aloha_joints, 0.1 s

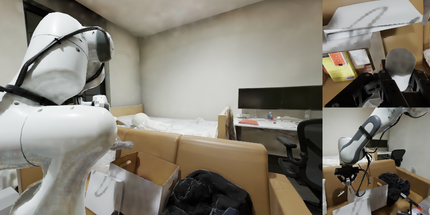R joints 38 25 4 -115 -6 144 59, 476 407 393, 8 1 -100, 21 98 2, 26. Camera -121 -304 721, 90 44 -8, 44 -90 -1
[0.660, 0.433, 0.062, -2.002, -0.113, 2.520, 1.035, 0.31]

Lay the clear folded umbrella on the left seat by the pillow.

[0.694, 0.488, 0.084, -1.943, -0.159, 2.575, 0.996, 0.00]
